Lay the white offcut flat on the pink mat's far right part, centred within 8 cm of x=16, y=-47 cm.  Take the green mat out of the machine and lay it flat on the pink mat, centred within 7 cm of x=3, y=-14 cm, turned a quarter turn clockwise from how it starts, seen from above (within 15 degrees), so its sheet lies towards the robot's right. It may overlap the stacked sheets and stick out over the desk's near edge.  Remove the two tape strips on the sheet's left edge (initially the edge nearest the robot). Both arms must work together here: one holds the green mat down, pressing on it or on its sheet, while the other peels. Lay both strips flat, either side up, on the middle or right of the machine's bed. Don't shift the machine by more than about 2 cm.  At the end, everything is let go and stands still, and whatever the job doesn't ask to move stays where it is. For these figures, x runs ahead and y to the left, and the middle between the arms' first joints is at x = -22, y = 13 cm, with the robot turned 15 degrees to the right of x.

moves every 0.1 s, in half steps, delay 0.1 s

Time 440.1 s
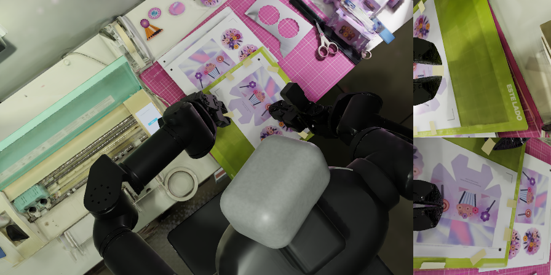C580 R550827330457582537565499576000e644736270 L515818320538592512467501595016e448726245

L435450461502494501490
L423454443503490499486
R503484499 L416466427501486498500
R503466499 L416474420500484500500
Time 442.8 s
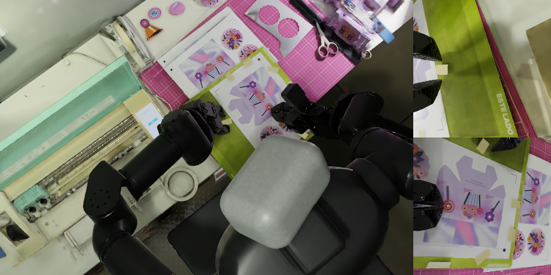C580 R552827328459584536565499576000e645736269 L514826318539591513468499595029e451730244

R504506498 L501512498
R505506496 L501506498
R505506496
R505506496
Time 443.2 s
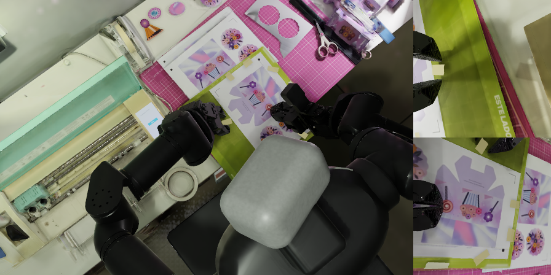C580 R551827329458584536565499576000e645736269 L515827318539591513468499595029e451730244

R505506496
R505504496
R505504496
R504504498
R504504498
R504504498
R504504498
R504504498
R504504498
R504504498
R504504498
R504504498
R504504498
R504504498
R504504498 L500500500500498500470
R504504498 L500500500500498500470
R504504498 L502500494497500501479
R504504498 L501502496497500501484
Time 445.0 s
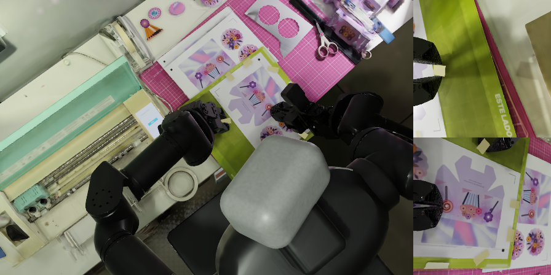C580 R551827329458584536565500576000e645736269 L515827318538591514468499595017e451730244

R504504498 L501502496498500499484
R504504498 L499500497498500499484
R504504498 L501494496
R504504498 L501490496
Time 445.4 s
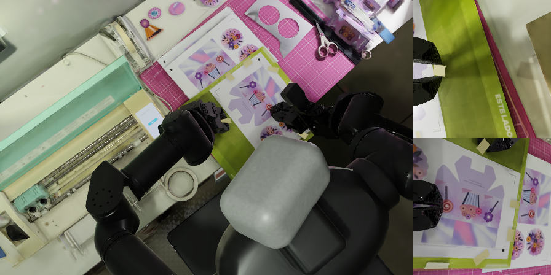C580 R551827329458584536565500576000e645736269 L515827318538591514468499595017e451730245

R504504498 L499484497
R504504498 L498478503
R504504498 L498464506
R504504498 L498452506
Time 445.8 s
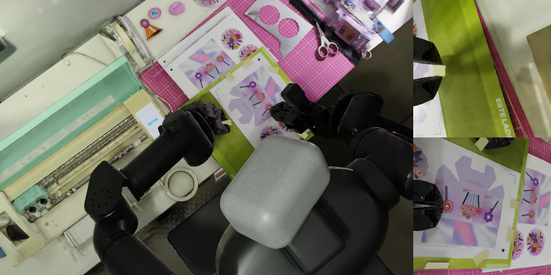C580 R551827329458584536565500576000e645736269 L515825316538592512468500595017e451730244

R504504498 L499462509
R504504498 L497480508
R504504498 L497492505
R504504498 L498492503
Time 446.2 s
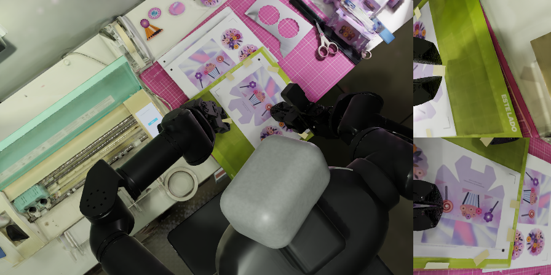C580 R551827329458584536565500576000e645736269 L515821317538591513468500595017e449728245

R504504498 L499492504
R504504498 L499492504
R504504498 L499494504
R504504498 L498496503
R504504498
R504504498
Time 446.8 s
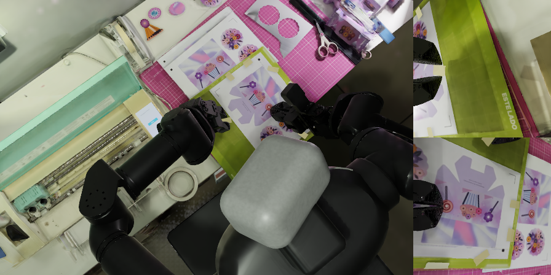C580 R551827329458584536565500576000e645736269 L515820317538591513468500595017e448727244

R504504498
R504504498
R504504498
R504504498 L481476489
R504504498 L458450479
R504504498 L427444458502492501490
R504504498 L413452439502486501490
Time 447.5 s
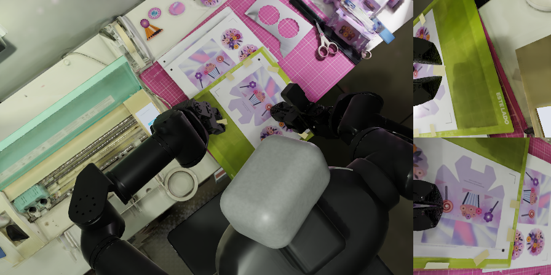C580 R551827329458584536565500576000e645736269 L507812313539591514466500594017e441723237

R504486498 L405466419500482500490
R504468498 L406472418502482501490
R502450497 L399480420500482500490
R499436502 L398484426500484500490
